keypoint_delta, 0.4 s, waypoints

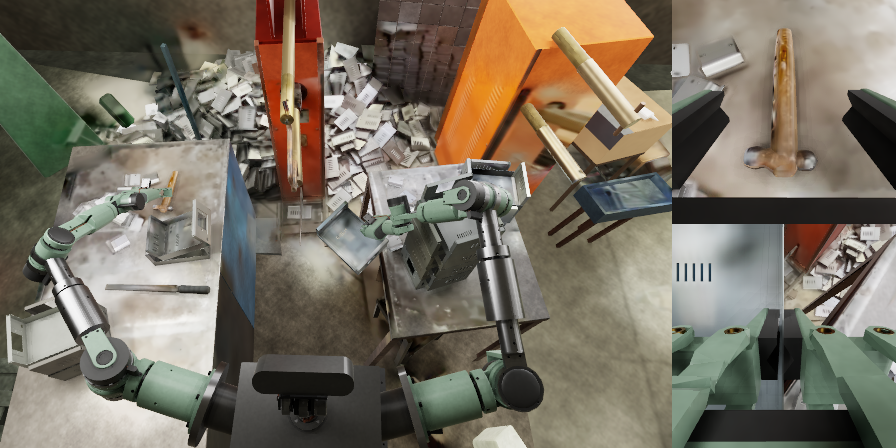R 122 1284 710, -25 84 49, 70 -19 68, 3. L -699 1332 899, 3 74 67, 100 0 -4, 75. Camera 1385, 1 87 49, 100 -1 0

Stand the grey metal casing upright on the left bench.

R462533473466500459451505461 L499502499496502497505503497
